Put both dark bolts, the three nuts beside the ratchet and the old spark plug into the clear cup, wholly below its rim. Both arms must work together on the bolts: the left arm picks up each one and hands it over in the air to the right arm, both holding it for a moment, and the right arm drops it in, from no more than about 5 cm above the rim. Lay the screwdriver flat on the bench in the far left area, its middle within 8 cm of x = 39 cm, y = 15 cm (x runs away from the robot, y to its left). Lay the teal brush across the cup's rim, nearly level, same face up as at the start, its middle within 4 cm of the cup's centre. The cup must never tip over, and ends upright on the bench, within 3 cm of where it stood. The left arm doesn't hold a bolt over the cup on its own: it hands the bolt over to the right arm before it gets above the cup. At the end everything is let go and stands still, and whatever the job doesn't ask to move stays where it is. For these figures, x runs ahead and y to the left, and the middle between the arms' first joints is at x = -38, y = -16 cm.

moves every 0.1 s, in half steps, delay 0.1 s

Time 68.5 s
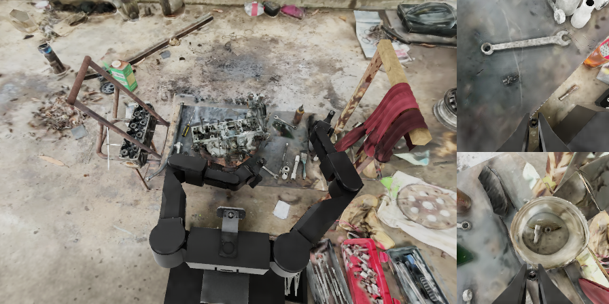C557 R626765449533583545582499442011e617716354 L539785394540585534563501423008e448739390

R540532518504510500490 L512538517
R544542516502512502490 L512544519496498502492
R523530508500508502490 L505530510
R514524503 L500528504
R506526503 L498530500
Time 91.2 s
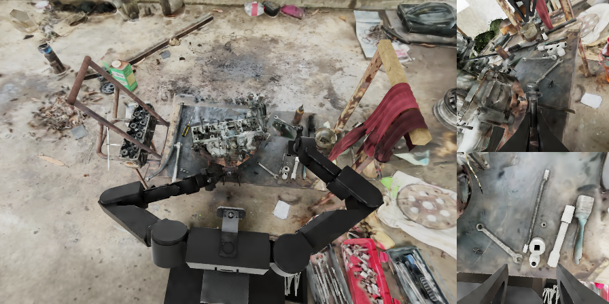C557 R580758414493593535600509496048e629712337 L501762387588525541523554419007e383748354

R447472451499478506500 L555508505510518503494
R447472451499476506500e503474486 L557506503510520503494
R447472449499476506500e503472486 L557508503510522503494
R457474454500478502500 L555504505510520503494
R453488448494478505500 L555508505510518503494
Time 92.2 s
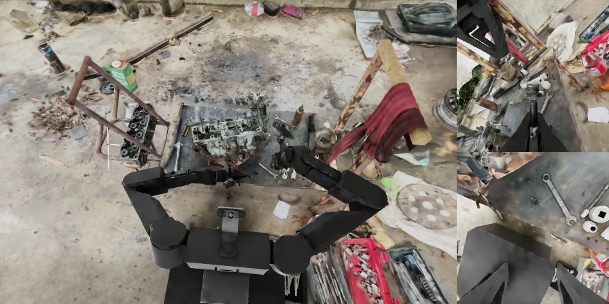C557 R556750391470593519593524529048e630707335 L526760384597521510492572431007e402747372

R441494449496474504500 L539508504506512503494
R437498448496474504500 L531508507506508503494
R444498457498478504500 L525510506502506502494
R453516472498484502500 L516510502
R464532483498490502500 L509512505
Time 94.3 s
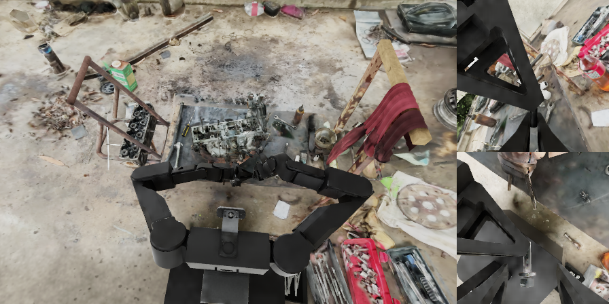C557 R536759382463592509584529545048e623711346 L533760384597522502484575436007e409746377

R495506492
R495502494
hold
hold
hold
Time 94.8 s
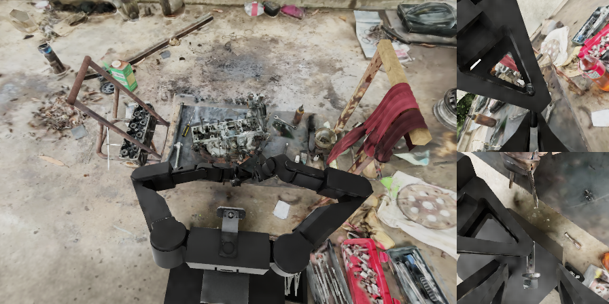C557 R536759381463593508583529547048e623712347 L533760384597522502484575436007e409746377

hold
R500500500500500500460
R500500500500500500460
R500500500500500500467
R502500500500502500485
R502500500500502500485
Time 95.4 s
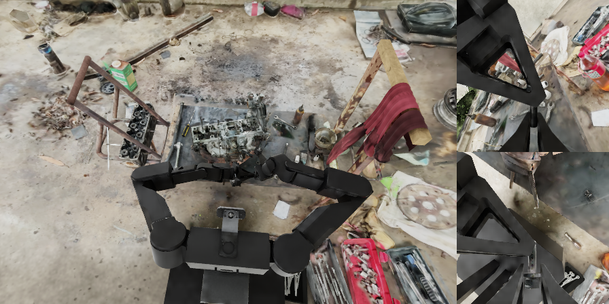C557 R535759381463592508583529547016e623712347 L533760384597522503484575436007e409746377

R502500502500500500485
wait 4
L500500502500500500528
L500500500500500500528
L500500502500500500522
hold
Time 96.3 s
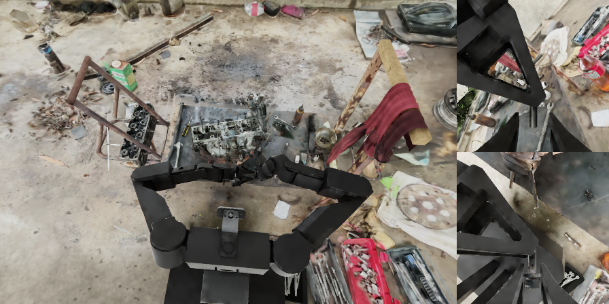C557 R535759381463592508583529547016e623712346 L533760384597522502484575436031e409746377

hold
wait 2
R526488504 L476496500
R553474507500504500490 L452492499
R556474515502510500490 L450492503
R554480535508516497490 L446492499499496506500
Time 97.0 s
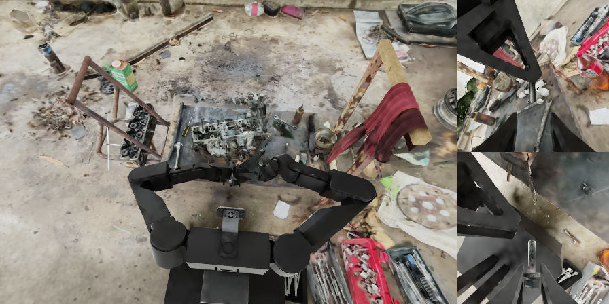C557 R541759380463593506583530547016e626712343 L529761385597523503484575436033e406745375

R553484547510520495490 L445488493497500506500
R561484550510522495490 L434484498501500506500
R569490554509526493490 L428492507497496510500
R565494554507528491490 L432494500493496515500
R559496555507526491490 L436496500496496516500
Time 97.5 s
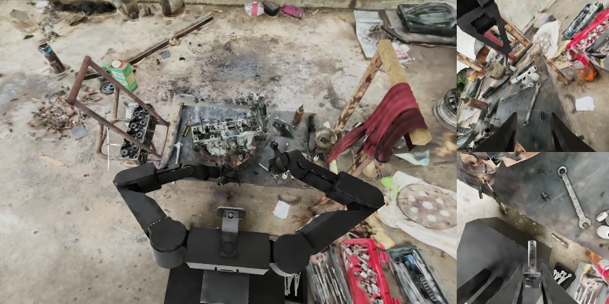C557 R553758390469593517591524535016e630711336 L515762385595531502479569431033e394739369

R562496556509526493490 L434498502496496516500
R566496556509528493490e503478488 L432502502492496517500
R565494554509528493490e501478490 L432506504492494517500
R565492554509526491490 L432506508494494517500
R566494556509526491490 L431506509492494517500
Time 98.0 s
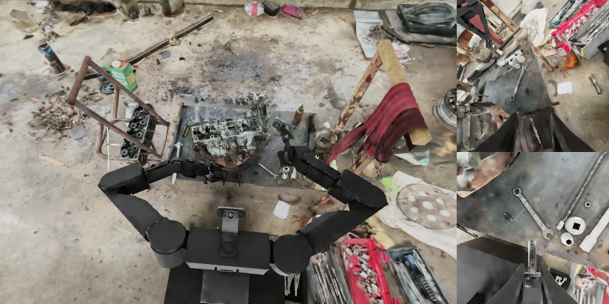C557 R566760402480594528597516517016e630709335 L500763385589545501471560425033e385730361

R566496556507528493490 L429506515492492517500
R564494556509526493490 L430508521494492519500
R562494556509526493490 L430508521492492519500
R559498553507526493490 L432506521492490517500
R555500555507524491490 L430508525492490517500
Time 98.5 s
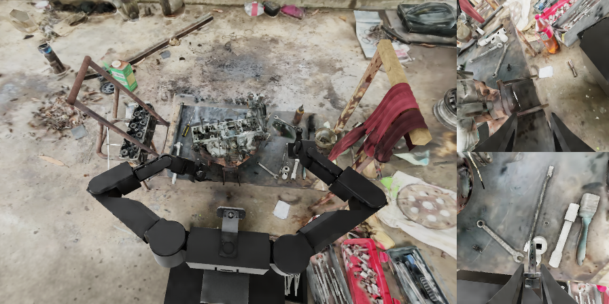C557 R582761414493593537599509496016e630709336 L484766386581558498464548420033e380724355

R553502555507524491490 L430508525490492517500
R555502553507524493490 L432508529492490517500
R557504551505524493490 L433508532492488517500
R561510550505526493490 L433510532490490517500
R557514551505524493490 L433508536492490519500
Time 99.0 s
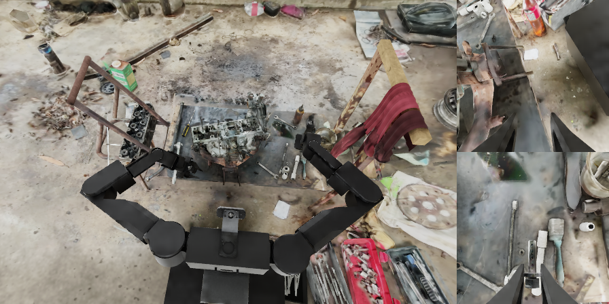C557 R596761427507590544597504476016e627709340 L469769390571570494460533415033e377719351

R559514549503524494490 L438508540492490519500
R563512548503524494490 L440508542492492517500
R563512548505524493490 L444510543491492515500
R564514544505524493490 L452510549492492517500
R564514542504524496490 L455512551492492519500
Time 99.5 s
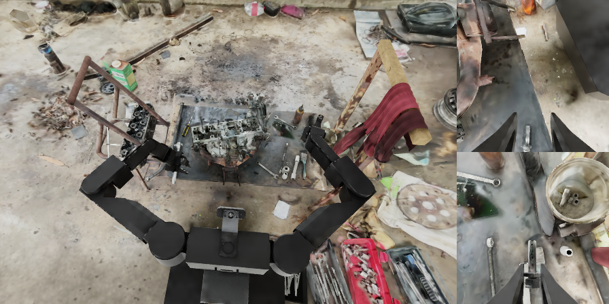C557 R610763439520587546591501458016e623711347 L454773398559580490460519410033e379716353

R564510542506524495490 L457510552492492517500
R566508544506524495490 L458512548491494515500
R566512542506522497490 L459516550493494515500e531478533
R564510540506522497490 L464516546493494513500e531476531
R559518529504520498490 L471520535495494515500
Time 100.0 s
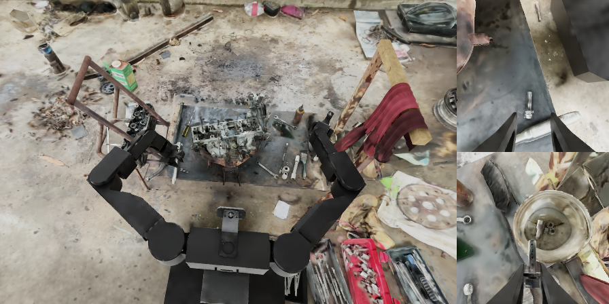C557 R624766448531584545583499444016e618713353 L445777407549586485462506408033e384714360

R550524521504514498490 L482528526497496510500
R540528514502510500490 L487530515497498506500
R525518508502508502490 L497522506
R515514505502506502490 L502524500e513488511
R505514506 L504522498e513480509
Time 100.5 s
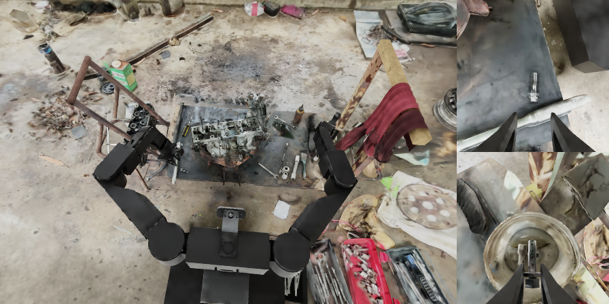C557 R637772452538582543576499435016e613718358 L440782414544588484465501406033e388714364

R504520504 L497522492499504508500
R502520502 L507510493
R502514502 L512506495
R500512504 L509510493
R502512504 L509514491e513484509
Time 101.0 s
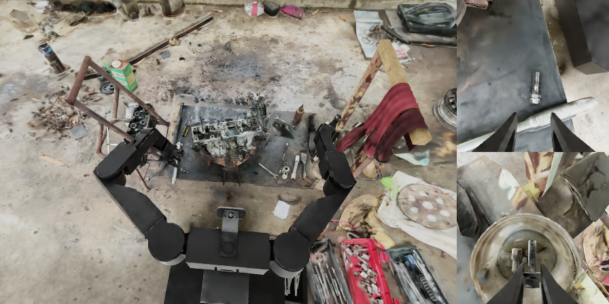C557 R639776452539581543576498435016e613720358 L440786414543589485465500406033e390712365

R502514502 L509516491e515480511
R498510502 L505508489498506504500
R494506505 L508498495
R494500505 L508496497
R494498505 L506496497
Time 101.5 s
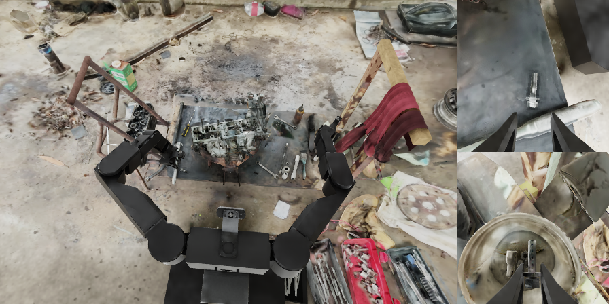C557 R640778452539582543576498435016e613721358 L440789413542589483465499406033e392710367

R492500505 L508496497
R492500505 L506496497
R494500505 L506496497
L504496500
hold
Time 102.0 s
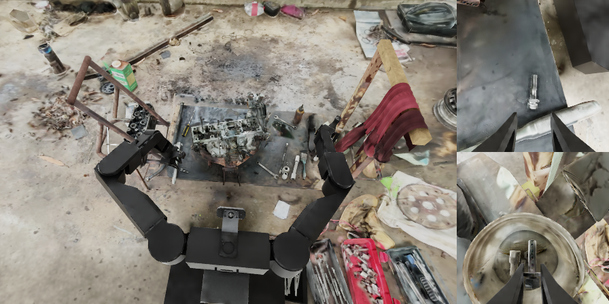C557 R639778452538582543576499435016e613721359 L441789413542589483464499407033e392710367

hold
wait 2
R500500500500500500514 L502512498500500500495
R500500500500500500513 L506522497500500500495
R500500500500500500511 L507532491
L507538489
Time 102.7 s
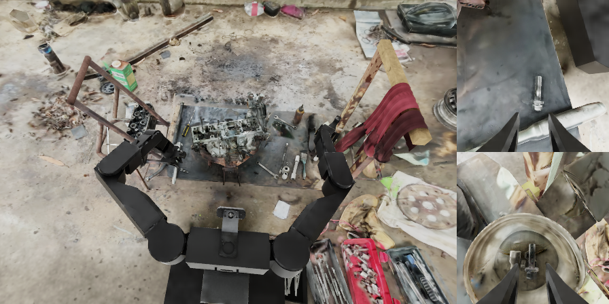C557 R639778453538582543576499435027e613721359 L442789414542589485464502407028e392710367

L503536486494500501500e511504511
L501534486e511500511
L499526488
L506512497
L506510497
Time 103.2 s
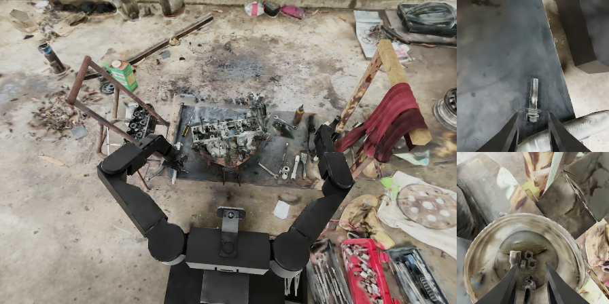C557 R639778453538582543576499435027e613721359 L442796412541590484464500407028e394711369

L504516496
L505520493
L503526492
L503524488
L499520488
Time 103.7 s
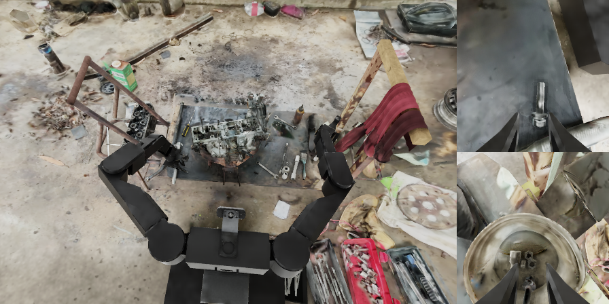C557 R639778453538582543576499435027e613721359 L444797413542589485464502407028e394711369

L501514490
L499514490
L501514490
L499514490
L499512492
L500506496
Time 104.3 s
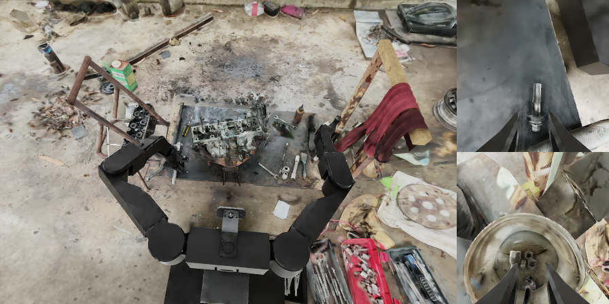C557 R639778453538582543576499435027e613721359 L443798412542589484464501407028e394712369

hold
hold
L500502500500500500471
L500502500500500500471
L500500500500500500484
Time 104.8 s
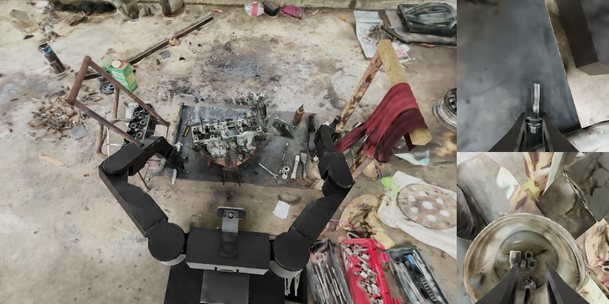C557 R639778453538582543576499435027e613721359 L443799412542589484464500407016e394713369

L500500500500500500484
L500500500500500500484
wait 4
R486470501500500500521 L497470494
R472442503500500500521 L495438486
R448428499502488500511 L502418476503502494490
R431420496504480500500 L500414474511498489490
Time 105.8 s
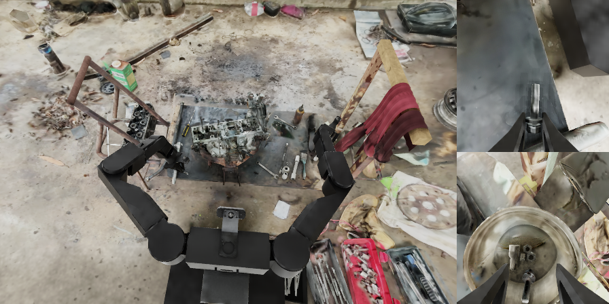C557 R636776451537583541574500433047e613720358 L445794409542589481463498407016e393711368

R438438484500480500500 L498432462507498489490
R451460469498482500500 L518444460509502485490
R446466463498478500500 L539446466512502481490
R436468462498476500500 L547446461512504479490
R436468460498476500500 L549446463512504477490
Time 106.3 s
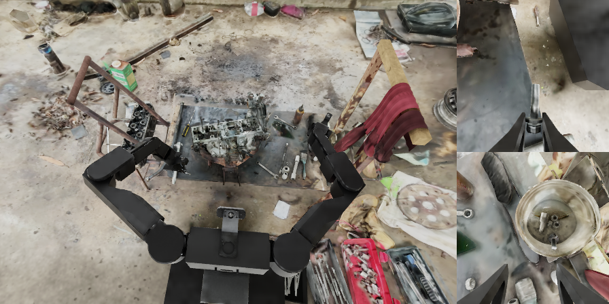C557 R621768446528586543584500445048e618714352 L450782400552584486463507407016e385705359

R434468458498474502500 L555446469514504475490
R440468456498474504500 L557450470514504477490
R443468453498476504500 L562454472512502475490
R443468451498476504500 L564462476512504475490
R439470452496474504500 L562468476512504477490
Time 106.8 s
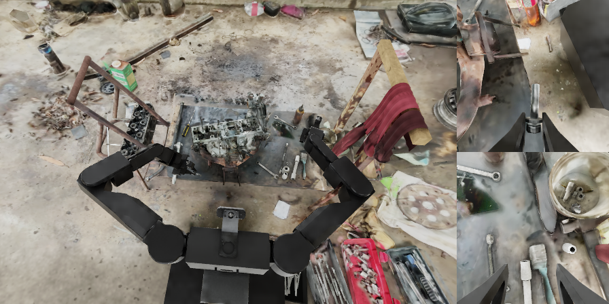C557 R606765436517588544592502462048e624711346 L466772394568573493464524410016e382706355

R443470449496474504500 L564480476510504477490
R445470449499474506500 L568482475510504477490
R447470447499474506500 L570484477510506479490
R449468447499476506500 L576484479510508479490
R447464449499474506500 L579484482510508479490
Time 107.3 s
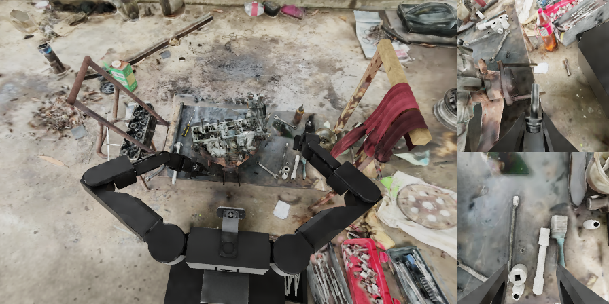C557 R592763424503592540598505481048e627709340 L483767390582557498470539413016e383710357

R445464449501474506500 L575486483508506479490
R449462451501476508500e515498472 L575486483508506477490
R447464447499474508500 L575488483510506477490
R447468449501476508500 L575490485510506479490
R448478443499476506500 L575488485508506479490
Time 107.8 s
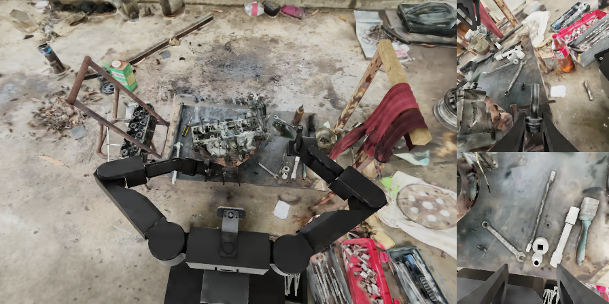C557 R579758413488593535599512501048e630709336 L502765388591540500477552418016e390717366

R446474443499474506500 L575486487508506479490
R449474445499474506500 L573488487510506479490
R449470447499474508500 L567488488508504479490e539546530
R449468445499474508500 L561490490506504481490
R455468450501478506500 L554488497506502483490
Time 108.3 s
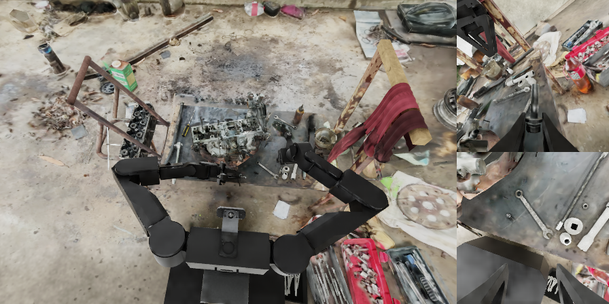C557 R566756402476594526596519519048e631709334 L518763386597525499483560422016e400725374

R453468446501476506500 L546488502507502485490
R449466447501474506500e499478492 L541490506507500487490
R449468449503474506500e497476494 L533496513507498489490
R449474451502476504500 L529496509505498491490
R442488443499474506500 L523496512503498494490
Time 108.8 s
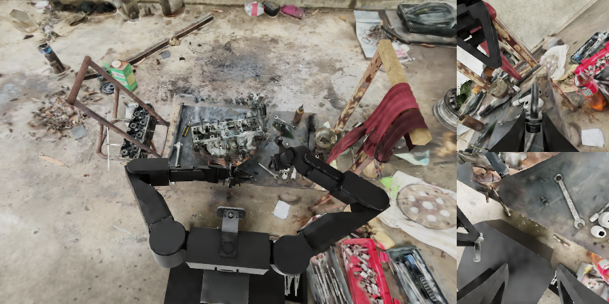C557 R553750389464592516589528537048e631707333 L531761382599512496489566426016e409733380

R441486447501474506500 L517494512503498494490
R448504463500480504500 L509496515
R456520476502484502500 L501498514
R460532478498488500500 L499496514
R478522480498492498500 L499496514
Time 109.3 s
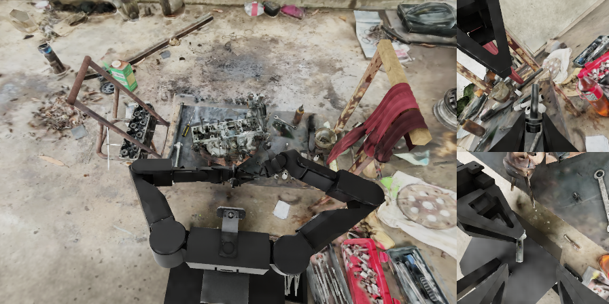C557 R542752382458590509581533549048e628707338 L534761382600509496491567426016e411735381

R485520487500494498500e495522515 L499496514
R489522493e497526512 L499496514
R483524490 L499496512
R485514491 L501498506
R489512493 L500498504
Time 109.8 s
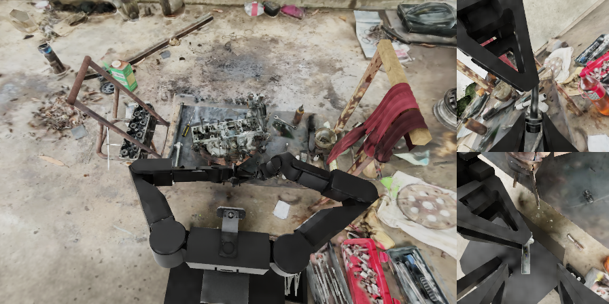C557 R538757381458590507580534549048e626712342 L533761384600509497492567426016e411735381

R491516491
R491516491
R489514493
R491512491
R495510490e498514504
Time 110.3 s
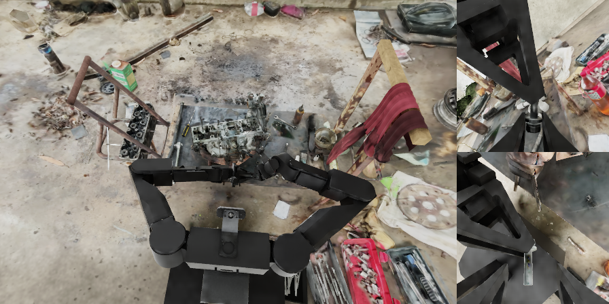C557 R536759382457590507580534550048e625713344 L533761384600509498492567426016e411735381

R499508490e502512500
R497504488
R495496490
R495496490
R497496494
